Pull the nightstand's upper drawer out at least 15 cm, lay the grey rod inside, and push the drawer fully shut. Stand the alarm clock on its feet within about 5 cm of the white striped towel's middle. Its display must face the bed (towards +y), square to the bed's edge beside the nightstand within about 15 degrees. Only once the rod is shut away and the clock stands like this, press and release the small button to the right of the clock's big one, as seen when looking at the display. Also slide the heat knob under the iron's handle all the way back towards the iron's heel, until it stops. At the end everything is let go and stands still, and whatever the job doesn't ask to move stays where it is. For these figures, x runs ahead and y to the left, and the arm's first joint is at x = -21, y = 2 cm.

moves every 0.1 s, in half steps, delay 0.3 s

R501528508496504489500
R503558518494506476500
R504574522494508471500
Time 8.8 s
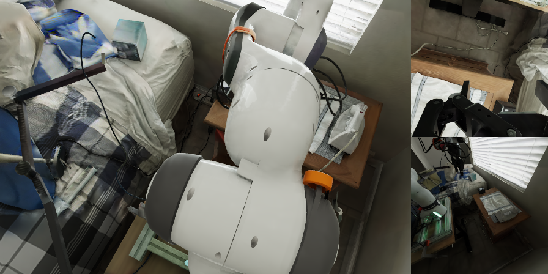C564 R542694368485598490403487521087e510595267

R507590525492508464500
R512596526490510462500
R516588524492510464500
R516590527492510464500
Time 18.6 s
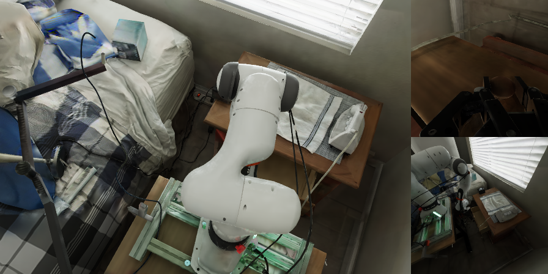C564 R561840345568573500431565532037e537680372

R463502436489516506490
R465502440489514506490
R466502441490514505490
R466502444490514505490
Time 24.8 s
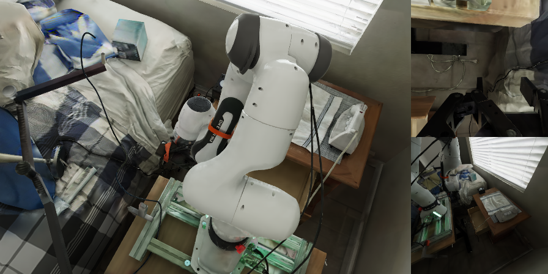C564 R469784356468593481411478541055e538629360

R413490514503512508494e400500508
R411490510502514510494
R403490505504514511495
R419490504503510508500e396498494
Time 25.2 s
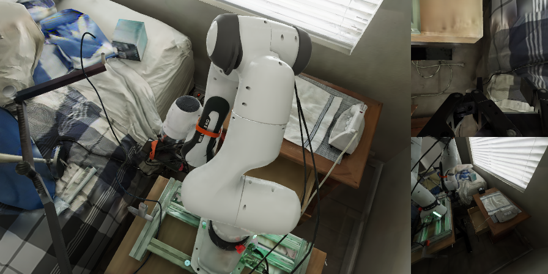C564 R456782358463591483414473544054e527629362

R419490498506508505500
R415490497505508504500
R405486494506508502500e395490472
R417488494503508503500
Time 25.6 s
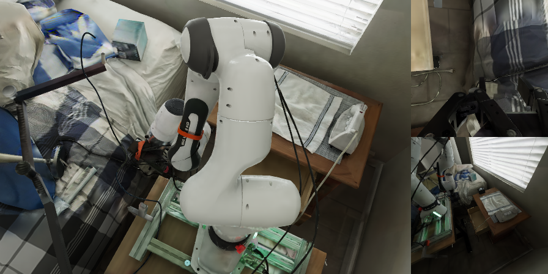C564 R444780357458589485418469548049e514629362

R417488486504506501500
R415486479504504501500
R406488474504504501500
R419490477
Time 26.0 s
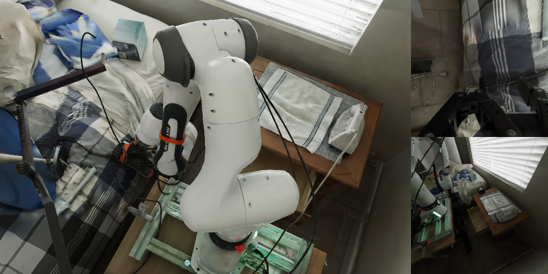C564 R433779355457590488419468550049e501628359

R415490473503504503500
R413490469503506503500
R406490465504506501500
R420492470504506501500
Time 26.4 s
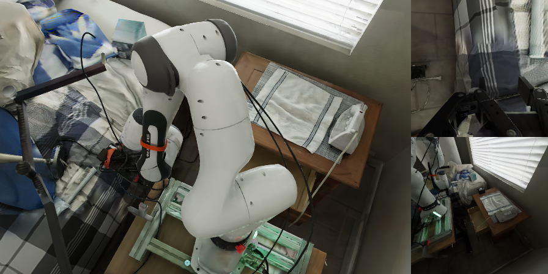C564 R422778351458590489419468549049e490627354

R416492469504506501500
R414492468504508501500
R411492468504508501500
R422492471503506503500
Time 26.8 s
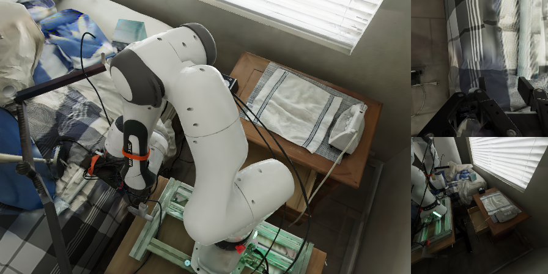C564 R411777345459590491419468549049e481626348

R427494474503506503500
R436496479502506501500
R445498484503506500500
R449500485503506500500
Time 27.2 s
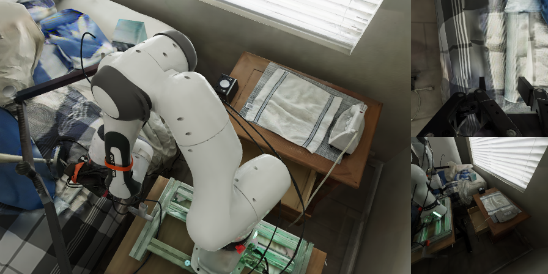C564 R401776340458591493420467549049e473626342

R455502485501506498500
R462502486
R465504488
R470504489
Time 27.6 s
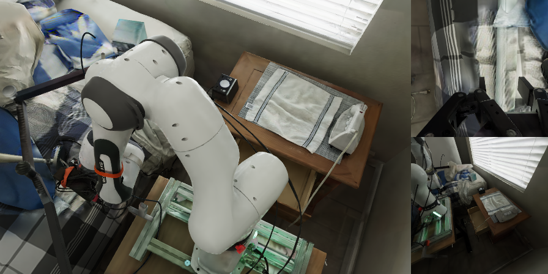C564 R394775337457590494420465550049e469626337

R471506491
R470506489
R472506489
R477508493
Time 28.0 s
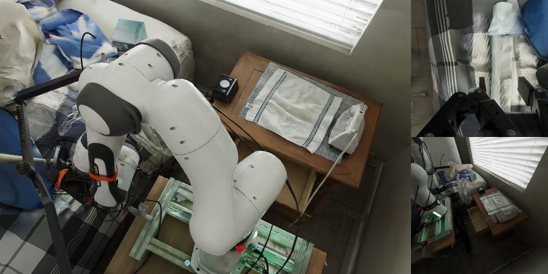C564 R391775336457590495421465550049e467626335

R481508494
R484508497
R486508495
R486508495
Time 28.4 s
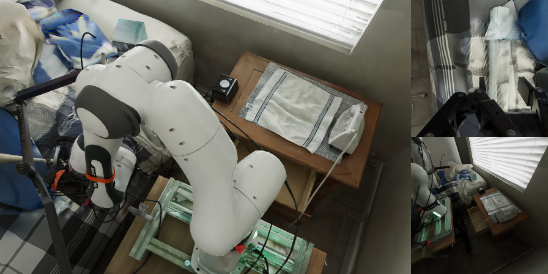C564 R389774335457590495421465550049e466626334

R487508494
R488508495
R494508498
R499506502
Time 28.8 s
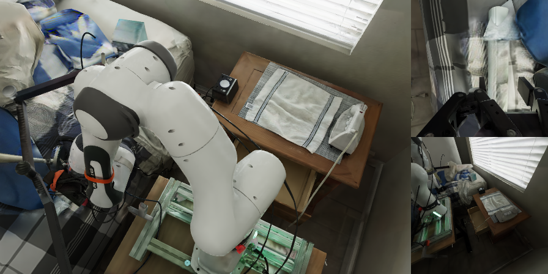C564 R388775335458590495421466551049e466626333

R502504501
hold
hold
hold
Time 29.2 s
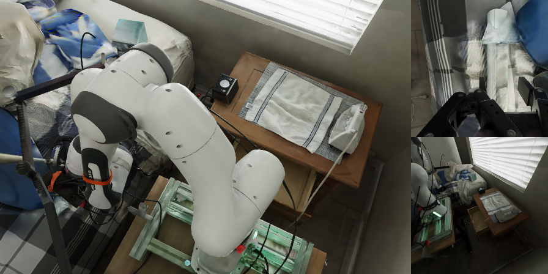C564 R387776334458591495421466552049e464627333

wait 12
R501508514
R502518525502498501500
R499532528
R493544526
R487556521
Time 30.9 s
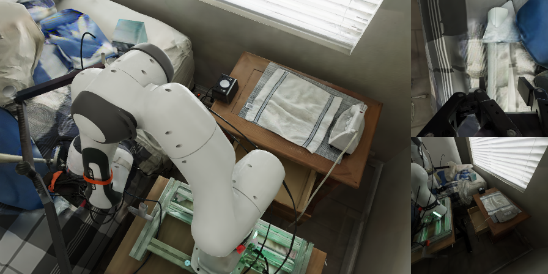C564 R387776335458591495421466551049e464627333

R481562515
R480558514
R481552513
R484542510
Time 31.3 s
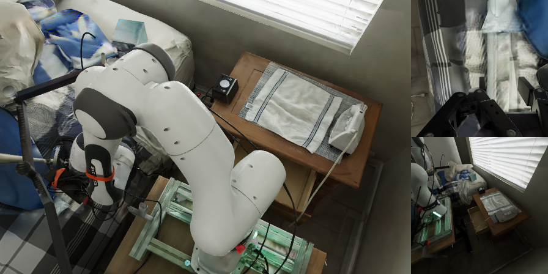C564 R387780338458591495421466552049e464630336

R485536508
R486530507
R488530505
R490524505503498500489
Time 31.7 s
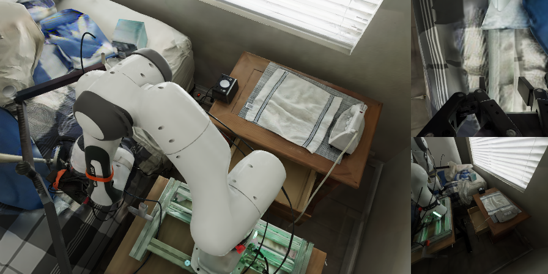C564 R385785339458591495421467552049e462636338

R492520503503498500489
R495516503503496500492
R495514503
R497514503
